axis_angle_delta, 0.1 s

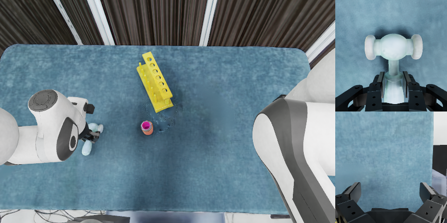R 324 -255 300, -1 -2 -100, -100 0 1, 85. L 340 319 38, -1 0 -100, -5 -100 0, 26. Camera 137 -12 849, 39 5 -92, 9 -100 -2

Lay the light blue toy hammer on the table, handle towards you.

right position: 0.0 0.0 0.0
left position: 1.2 0.4 -1.0; rotation: -0.60 -0.77 0.22 0.5; gripper: 0.0
